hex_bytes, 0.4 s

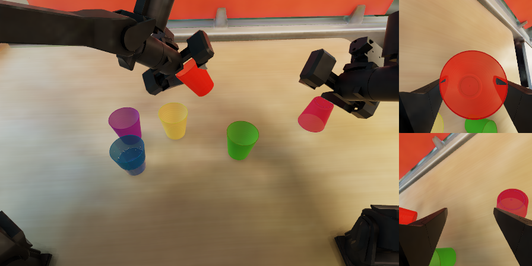R 271 311 391, -24 63 74, 86 48 -13, 71. L -19 322 460, 52 69 51, 80 -60 0, 67. Camera 465, 0 77 63, 100 0 0

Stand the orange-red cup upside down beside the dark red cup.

7AD62C7689A07CCB392B17509CC7B761377E5B34B3
